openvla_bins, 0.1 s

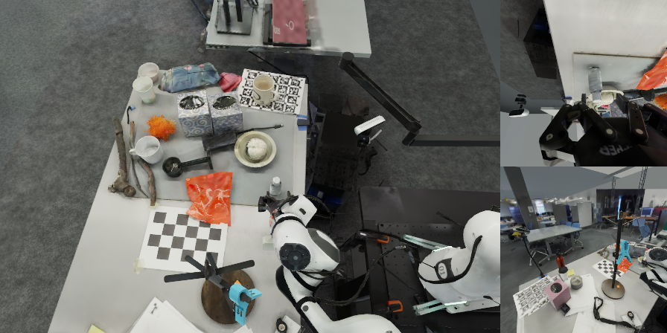R 92 91 1039, -2 -33 94, -100 1 -2, 62. Camera 1085, 1 -46 -89

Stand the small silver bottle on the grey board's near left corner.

128 128 128 128 128 128 181
